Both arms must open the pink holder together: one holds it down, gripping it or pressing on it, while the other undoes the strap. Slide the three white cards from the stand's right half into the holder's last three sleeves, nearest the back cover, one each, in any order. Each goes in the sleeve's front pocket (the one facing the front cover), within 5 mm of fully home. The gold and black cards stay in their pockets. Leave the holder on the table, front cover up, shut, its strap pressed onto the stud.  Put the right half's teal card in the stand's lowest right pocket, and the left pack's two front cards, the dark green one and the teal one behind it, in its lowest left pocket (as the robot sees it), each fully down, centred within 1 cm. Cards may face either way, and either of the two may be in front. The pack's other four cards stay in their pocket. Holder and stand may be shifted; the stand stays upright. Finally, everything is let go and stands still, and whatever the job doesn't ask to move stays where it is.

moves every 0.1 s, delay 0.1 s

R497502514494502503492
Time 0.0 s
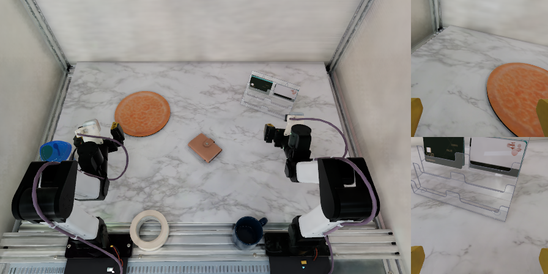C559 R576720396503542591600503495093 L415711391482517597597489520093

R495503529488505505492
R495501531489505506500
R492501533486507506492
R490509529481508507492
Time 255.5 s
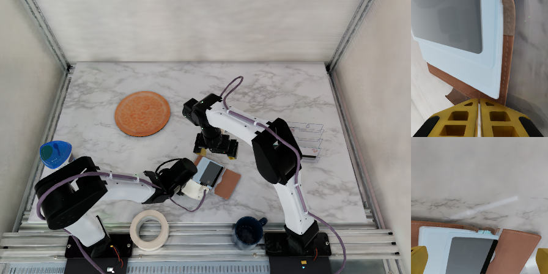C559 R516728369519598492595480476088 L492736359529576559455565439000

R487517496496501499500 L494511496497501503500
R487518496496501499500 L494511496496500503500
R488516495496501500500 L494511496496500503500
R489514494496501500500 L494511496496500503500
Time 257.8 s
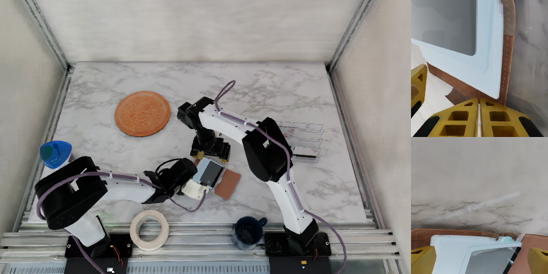C559 R512733368518598488595479476074 L492736359529576559455565439000

R504502499 L494510496497500503500
R504502499 L494511496497501503500
R504502499 L494511496497501503500
R504502499 L494511496497500503500
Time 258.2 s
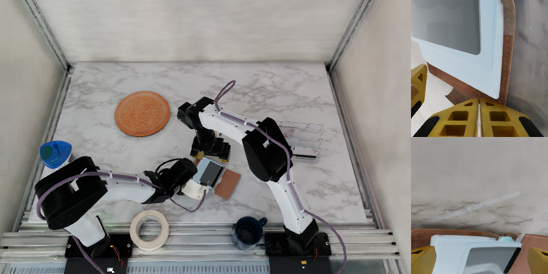C559 R512733368518598488595479476074 L492736359529576559455565439000

R504502499 L494510496497500503500
R504502499 L494510496497500503500
R503502499 L494511496496501503500
R504502499 L494511496497500503500
R504502499 L494511496497501503500
R503502498 L494511496497501503500
R503502498 L494511496497501503500
R503502498 L494511496496500503500
R503502499 L494510496496500503500
R503502498 L494511496497500503500
R502502499499500499509 L494511496497501503500
R502502499499500499509 L494510496497501503500
R500502499500500500515 L494510496497501503500
R497503500500500501511 L494510496496500503500
R495504500500500501506 L494511496496500503500
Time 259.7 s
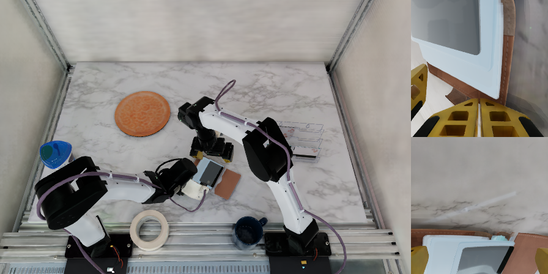C559 R514732368521597488594476476089 L492736359529576559455565439000

R494506502 L494511496497500503500
R494506502 L494510496497501503500
R494506502 L494510496497501503500
R493506502 L494511496496500503500
R493506502 L494511496496500503500
R494506502 L494511496497500503500
R494506502 L494511496497501503500
R493506502 L494510496497501503500
R494506502 L494510496497500503500
R493506502 L494511496496500503500
R493506502 L494511496496500503500
R493506502500500502485 L494510496497501503500
R494506502500500502485 L494510496497501503500
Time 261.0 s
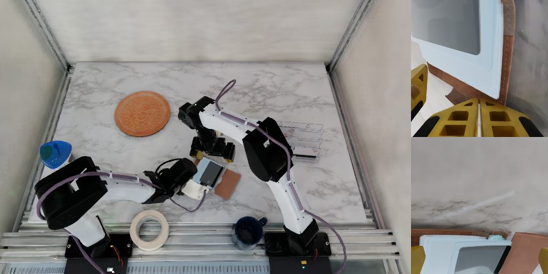C559 R514732368521597488594476476089 L492736359529576559455565439000

R496505501500500501491 L494511496497500503500
R498504501 L494511496496500503500
R497504501 L494511496496500503500
R498504501 L494511496497501503500
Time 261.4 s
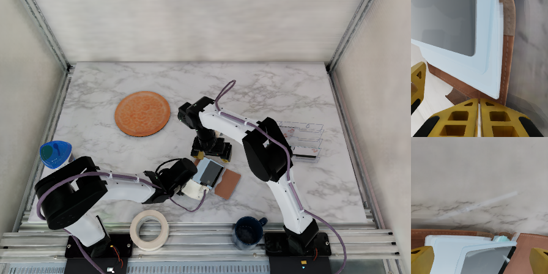C559 R513733368520597488594478476077 L492736359529576559455565439000

R498504501 L494510496497501503500
R497504501 L494511496497500503500
R498504501 L494511496496500503500
R498504501 L494510496496500503500
R497504501 L494510496497501503500
R497504501 L494511496497501503500
R498504501 L494511496496500503500
R498504501 L494511496496500503500
R498501500500500501500 L494510496497500503500
R499498500501500501500 L494510496497501503500
R498496500501500502515 L494511496497501504500
R498495501502500502515 L494510496497500503500
R496498501501500503508 L494511496496500503500
R492502503501500504500 L494511496496500503500
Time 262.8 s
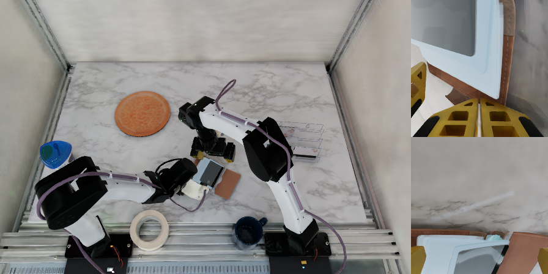C559 R514732368522597488594475476091 L492736359529576559455565439000

R492504503501500504500 L494511496496501503500
R491506503501500503500 L494510496497501503500
R492506503501500503500 L494510496497501503500
R492505503501500503500 L494510496496500503500
R492505503501500503500 L494511496496500503500
R492505503501500503500 L494511496497500503500
R492505503501500503500 L494510496497501503500
R492505503501500503500 L494510496497501503500
R492505503501500503500 L494511496496501503500
R492505503501500503500 L494510496496500503500
R495498501502500504500 L494511496496500503500
R498491500503500505500 L494511496497500503500
R495491501503500506500 L494511496496501503500
R492492502503500505500 L494510496496500503500
R491492502502500505500 L494511496496500503500
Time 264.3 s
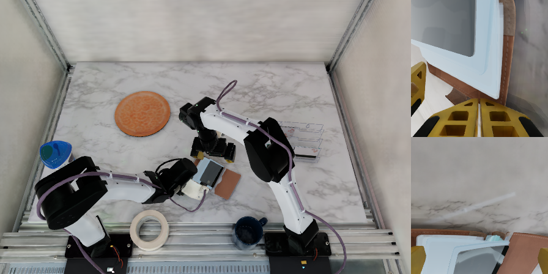C559 R515732367521597489594476476091 L492736359529576559455565439000

R491492503502500505500 L494511496497501503500
R491491503502500505500 L494510496497501503500
R491491503502500505500 L494511496496500503500
R491492503502500505500 L494511496496500503500
R491491503502500505500 L494511496496500503500
R491492503502500505500 L494511496497501503500
R492492503502500505500 L494511496496501503500
R492492503502500504500 L494511496496500503500
R492492503502500504500 L494510496496500503500
R493492504503500504500 L494510496497501503500
R495493504503500503500 L494511496496501503500
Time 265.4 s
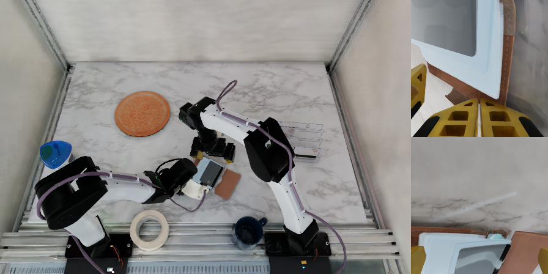C559 R514732367520597488594477476091 L492736359529576559455565439000

R496493504503500502500 L494510496497501503500
R496494504503500502500 L494511496496500503500
R496494504503500502500 L494511496496500503500
R498496502 L494510496496500503500
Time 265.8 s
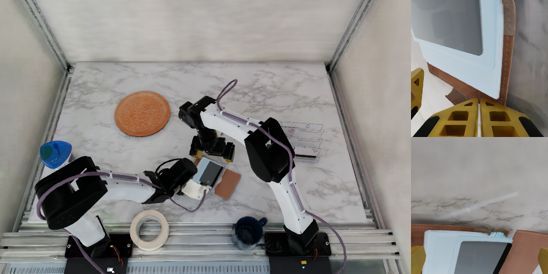C559 R513731368519598489595479475091 L492736359529576559455565439000

R498499502 L494510496497501503500
R498501501 L494510496497501503500
R499502501 L494511496496500503500
R499502500 L494511496496500503500
